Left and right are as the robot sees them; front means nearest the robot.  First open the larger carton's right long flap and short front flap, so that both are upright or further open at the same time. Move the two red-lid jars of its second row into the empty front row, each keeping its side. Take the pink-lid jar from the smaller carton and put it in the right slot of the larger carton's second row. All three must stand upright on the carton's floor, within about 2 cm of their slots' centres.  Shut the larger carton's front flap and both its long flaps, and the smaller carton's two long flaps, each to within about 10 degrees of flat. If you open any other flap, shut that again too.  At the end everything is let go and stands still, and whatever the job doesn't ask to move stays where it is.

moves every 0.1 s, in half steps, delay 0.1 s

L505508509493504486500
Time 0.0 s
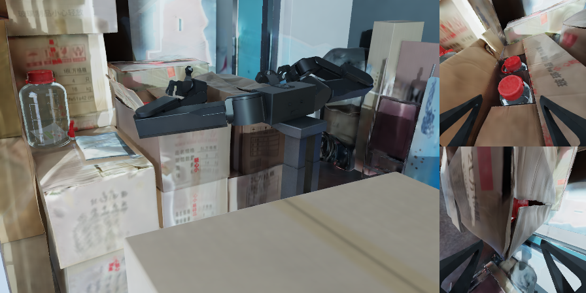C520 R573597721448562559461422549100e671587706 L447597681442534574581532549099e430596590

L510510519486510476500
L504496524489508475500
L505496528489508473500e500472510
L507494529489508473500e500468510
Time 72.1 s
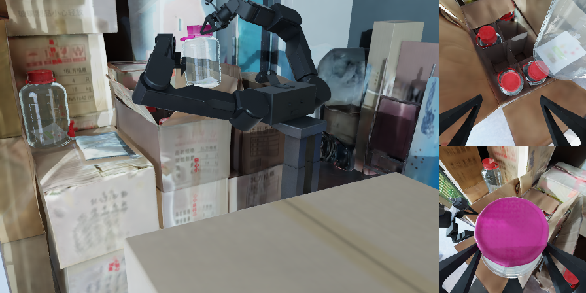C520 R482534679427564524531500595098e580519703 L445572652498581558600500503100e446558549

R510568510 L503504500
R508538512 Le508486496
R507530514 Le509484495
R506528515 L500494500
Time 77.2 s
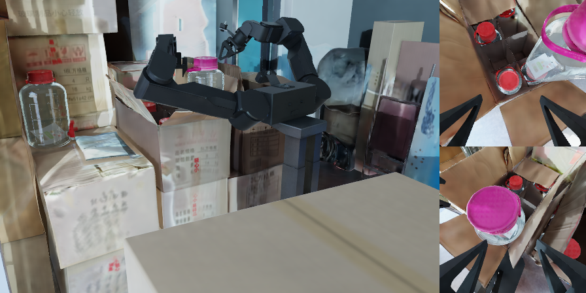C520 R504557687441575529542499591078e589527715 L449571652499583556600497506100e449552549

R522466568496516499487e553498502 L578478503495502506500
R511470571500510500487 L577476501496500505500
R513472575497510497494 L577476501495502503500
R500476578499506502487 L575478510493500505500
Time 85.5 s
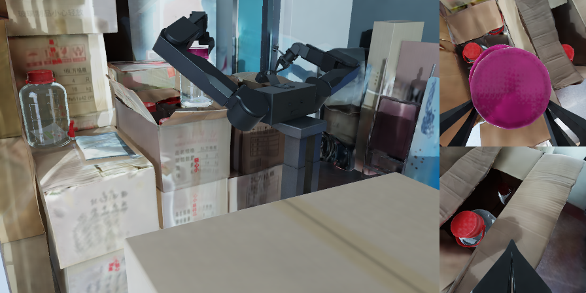C520 R578590789437574523541507591000e655569719 L470557702494589544599501513099e456530605

R581494541498502509500 L464440559518496500490
R581496541498504509500 L463438555518494500490
R582500539496504507500 L467448543517494498490
R579506539495504506500 L473460535517496498490e512492510
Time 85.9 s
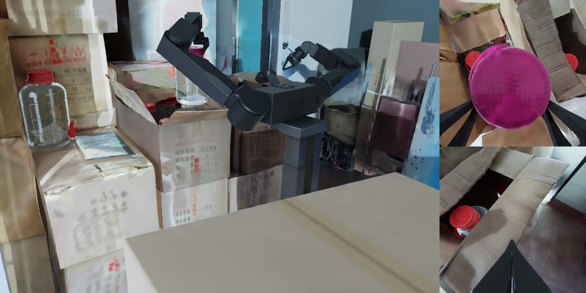C520 R591588794433572520537509592000e656569719 L464557713493589546599501514099e458531614

R573506540496506505500 L480468527516498500490e511492506
R550506528497506503500 L486458514513496500490
R517502514 L495462503513498500490
L497464500516498500490
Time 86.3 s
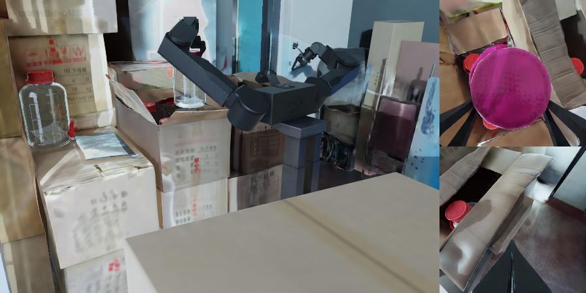C520 R601589800432570521540511591000e655569720 L461563717494589545599500514099e458533618

L500470500514500501490
L505474497512500502490
L502464494512500502490
L501454493514500501490
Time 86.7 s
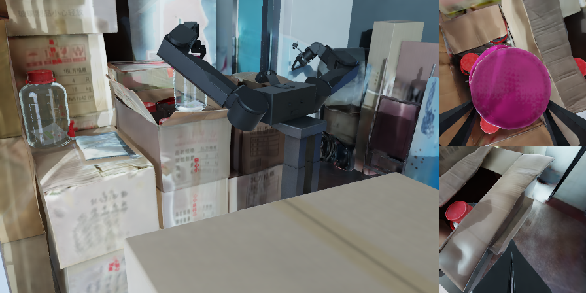C520 R601589800432571521539511591000e654569720 L462568718494589544599500514099e457534619

Re498490499 L498450493516500503490
Re497490497 L496454492514500501490
R503490500 L495456491513498500490
R497484500 L494458492514498501490
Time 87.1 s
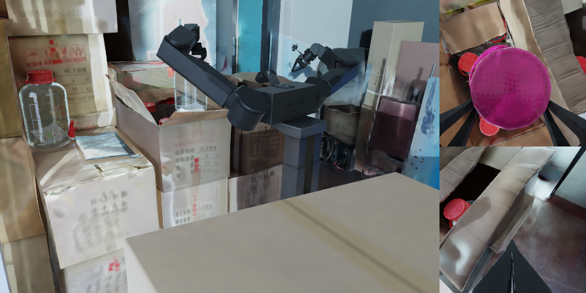C520 R601591800433572520540512591000e654568720 L462571718494589544599500514099e456535619

R497488500 L496452492516498500490
R497490500 L496444492516498500490
L496440492514500501490
L497438495516500500490
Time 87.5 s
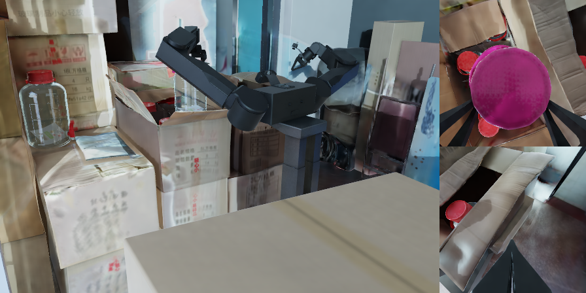C520 R601589800432571520539511591000e654568720 L462572718494589544599500514099e456536619

R501504498 L495438493516498500490
L499440494514498501490
L504450498512500502490
L504474501507502501490
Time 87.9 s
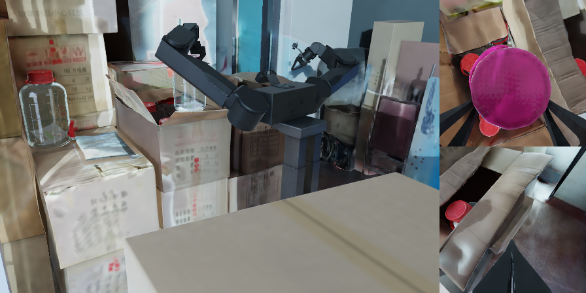C520 R601589800433571520539511591000e654568720 L462565717493587550599500514099e456535617

L499496502
L493504499
L494504501
L494504501
L494504501
L496502502
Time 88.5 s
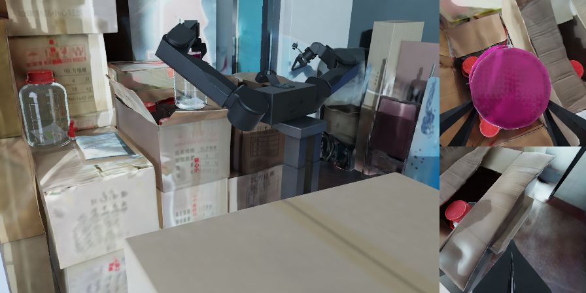C520 R601589800433571520539511591000e654568720 L462565717493586550599500514099e456534616

L496500502
L497500500
hold
hold
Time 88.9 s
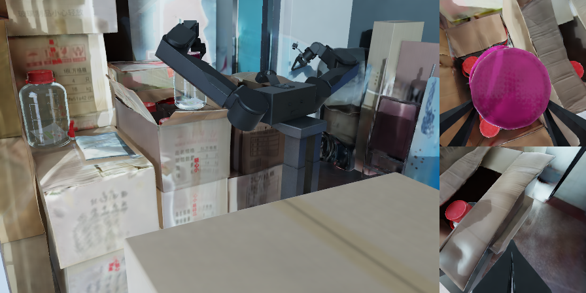C520 R601589800433571520539511591000e654568720 L462564718493586551599499514099e455535616

R497530500500496503500 L501510498
R494560498501492506500 L500518497
R500584497496494502500 L502522494
R508592496496496502500 L508536491
R508592494499496502500 L512544492
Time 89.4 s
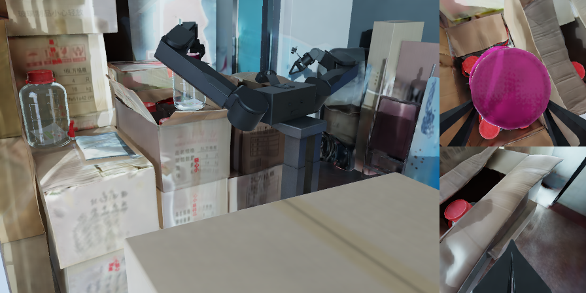C520 R598598799425564518532511594000e653570721 L460567717493585552599499516099e454536615

R505588494496496499500 L513548490496504502490
R484564479494496498500 L512556489496504502490
R459544468 L509560489
R458524463498494499500 L510546490
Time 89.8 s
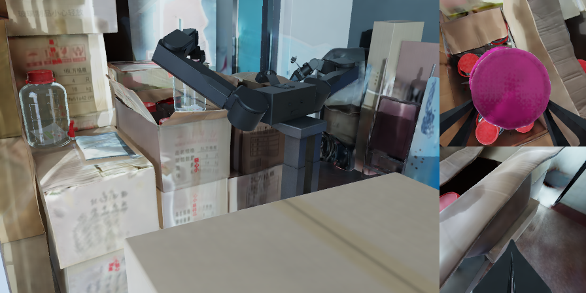C520 R595610798425564517533513593000e654573721 L461575716493585552599499515099e452539615

R452512458501492498500 L511546493
R447506461 L514548496e484528507
R457500461500494500500 L513538497e484526507
R463466467501494496500 L515552494
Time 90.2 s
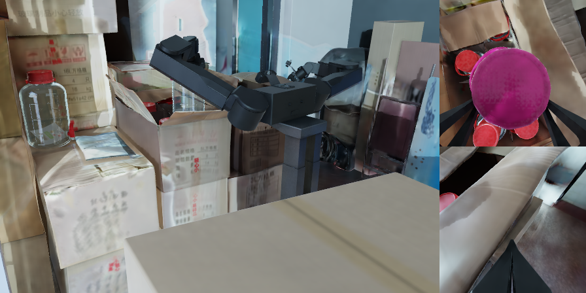C520 R590613794426564519536514592000e658575719 L459584716492586550599500516099e449543615

R462436471500496490500 L524556496
R458434473506492499500 L524540496
R453438472506490502500 L521552497
R455444470501494493500 L518562497
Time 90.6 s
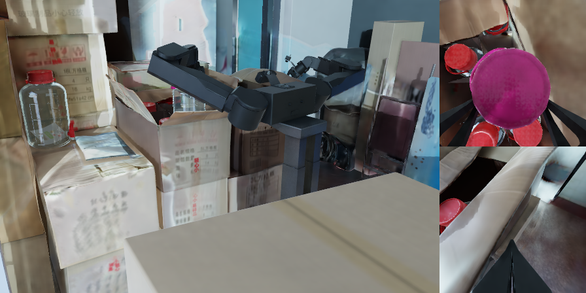C520 R590605793431569521542514590000e660574717 L460592716493585551599499516099e446548616

R452432470504492495500 L514572493
R443426468506490499500 L516582490497504500490
R442432467504492498500 L518582491e480548512
R442434467504490498500 L521576494497506500490e483546512
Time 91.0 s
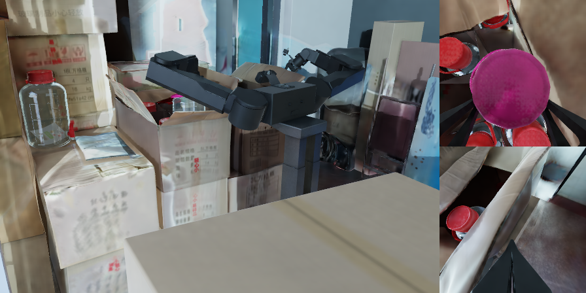C520 R585593790433571522544513589000e659572716 L459607716491585552599500517099e443555618

R437440463504490498500 L524572494498506499490
R436446465504494495500 L524568496502506501490
R438448462505494497500 L521564497500506500490
R431454461505496497500 L522570492496506499490
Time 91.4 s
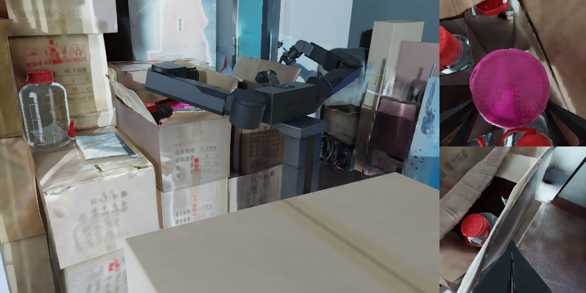C520 R575584785434572522543512589000e656567717 L459620717491584553598499517099e440563620

R428462459505498497500e477460502 L522572492497506500490
R431470458507496495500e476460504 L524562494500508500490
R429490460503500490500 L525552495500508500490
R427504463503504490500 L525544495499506502490
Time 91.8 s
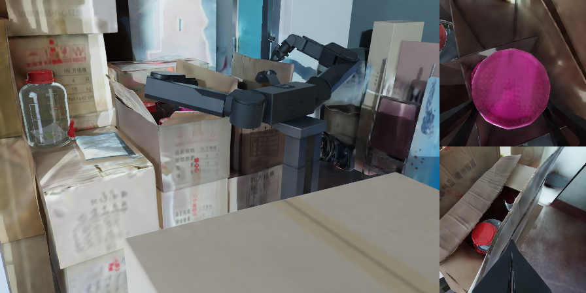C520 R563578780436573526547511588000e652561718 L459632716491584553598499517099e439569622

R429506460505500488500 L527538496498508499490
R431518461505498488500 L531538487493508499490e496526507
R430528468505502488500 L531540479488506498490e496524505
R439536470503502487500 L532544474488506495490
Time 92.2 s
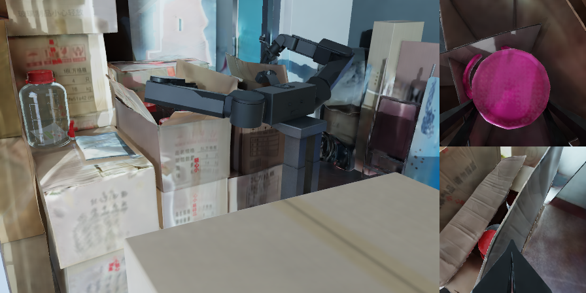C520 R551578775440574530552508585000e646555720 L459636716490584553598501517099e438573622

R440552472504500485500 L532544474488508495514
R445564478503504487500 L529544477488506495500
R450568479501502486500 L529542477488506495500
R460568480500498487500 L530512476490506497500
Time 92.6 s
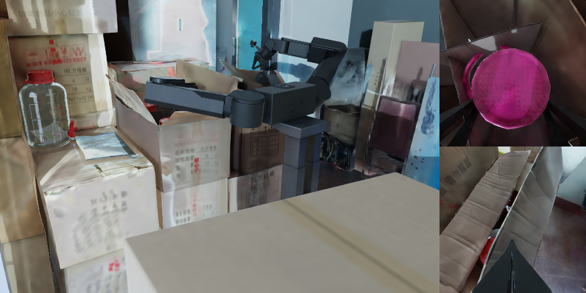C520 R540586771446577534556503583000e638552723 L458636716490585553598500517100e438572621

R469566484500500490500 L533482473490506497500
R476566488499500492500 L529460475493506496500
R480566486499498492500 L524454465498508499492
R483562489501498493500 L522466448498508499491
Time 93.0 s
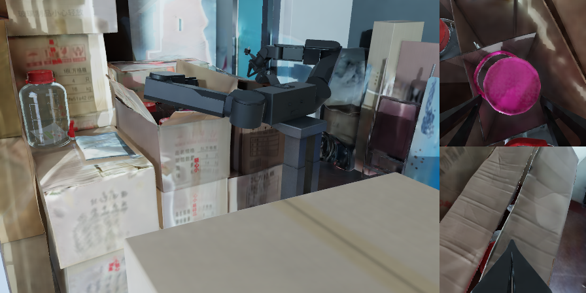C520 R535596770448578535558502582000e633551726 L458623714489583555598501518096e438567617

R488558490501496493500 L528492438493508496500
R486518499499496494500 L532506430494510498485
R480476509 L531512422497512497485
R473450517 L528516416497510497494e481520429
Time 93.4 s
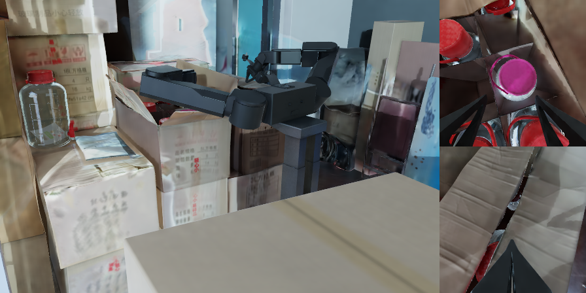C520 R533601769451581533556500583000e630551727 L456614704489580559598501518075e436564605

R463446503505492504500 L525514417498508499485e483522429
R456450481504484508500 L534516419500512497485
R455462470502482507500 L532522417497512497493
R454472465503480505500e477484499 L527512421498510499485
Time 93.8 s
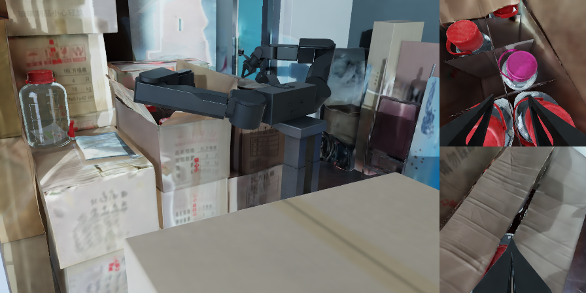C520 R526593767446579530549500587000e626548727 L454609691488576564598500518059e434566589

R453480456502478504500e477486499 L528508422500512500485
R456486456503480503500 L527512424500512500493
R454490452502480504500 L525512422500510497486
R452490445502476504500 L527512424500510497485
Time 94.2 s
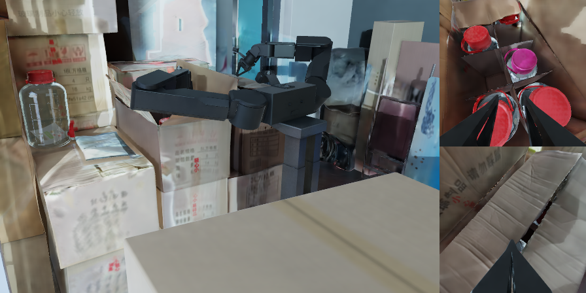C520 R519589760440577523537501593000e622546727 L452603678488570570599500517036e435568571

R452496442502476504500 L526510425500508500493
R453502440500476503500 L526514425498510499486
R453506438499474502500 L528514425498512499486
R453502440500476503500 L520514428500508497494
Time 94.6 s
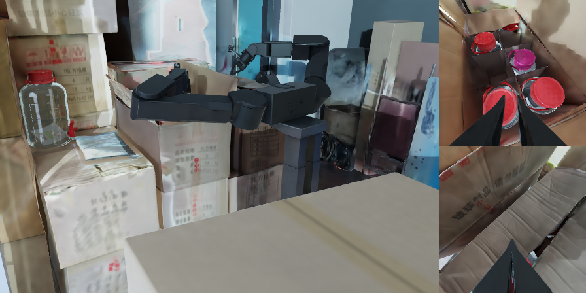C520 R510587750435574515522500598000e618545728 L450597665488564576599501516013e440572553

R453502440500476503500 L523518428500508497494
R453502440500476503500 L523524425500510497494
R453502443499476502500 L523528428500510497500
R471504463500486500500 L519534430501508496496
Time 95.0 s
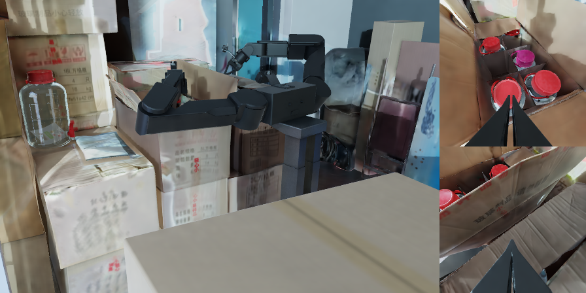C520 R502587739432573505506499600000e613544728 L447593651487557581599501515004e449579535

R487504487 L522538430501512496500
R497504495e498518512 L519542430499510494500
R497504497e500520513 L511544434499508494500
R495506496 L510548435499510494500
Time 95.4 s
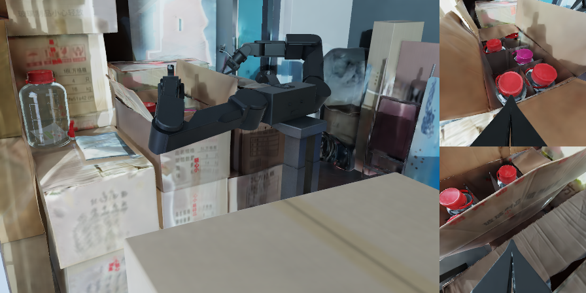C520 R500586737431573503504500600000e611544729 L448593637491549587600503508000e461587520

R500506500 L501550436499506492500
R500504500 L500554438499506489500
R500504500 L503556437500508490500
L499554439500506490500e559504466
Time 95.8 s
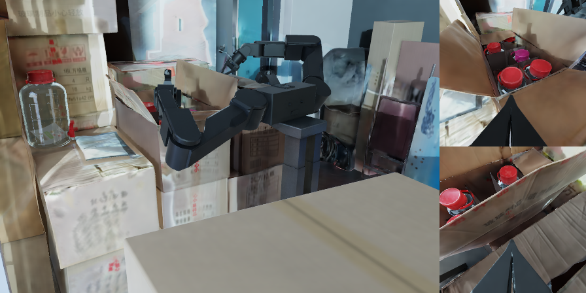C520 R500587737432573503504499600000e611545730 L445595623495541591600504504000e475593510

L497552438499506489500e554500472
L498552436498508490500
L496544439502506491500
L501564449500504490500
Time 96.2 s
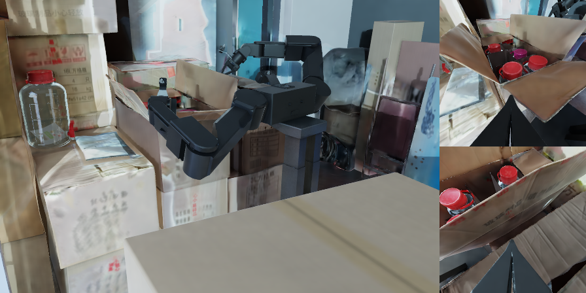C520 R500587737431573503504499600000e611546730 L443599609498535594600503501000e486596504

L508574460499506492500
Re502510507 L516574469497508487500
Re502512507 L513552487496506489500
L518552500492504491500
